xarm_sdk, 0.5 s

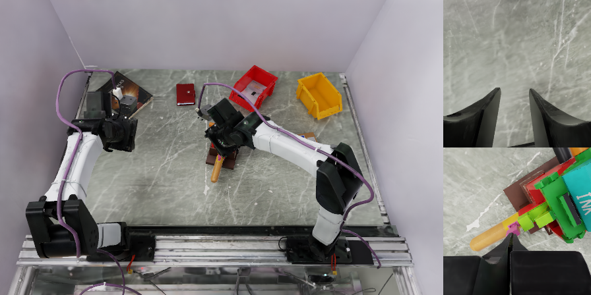R 289 7 124, 36 37 -85, 71 -70 0, 0. L 297 303 150, 54 -14 -83, -24 -97 0, 37. Camera -200 28 953, 52 -3 -85, 0 -100 3
right.set_servo_cartesian([289.5, 7.3, 123.5, -179.7, -31.3, 45.4])
right.set_gripper_position(0)
left.set_servo_cartesian([296.6, 303.0, 150.1, 179.7, -34.2, -14.0])
left.set_gripper_position(348)

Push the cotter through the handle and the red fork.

right.set_servo_cartesian([285.8, 4.2, 100.9, -179.9, -30.3, 45.5])
left.set_gripper_position(356)
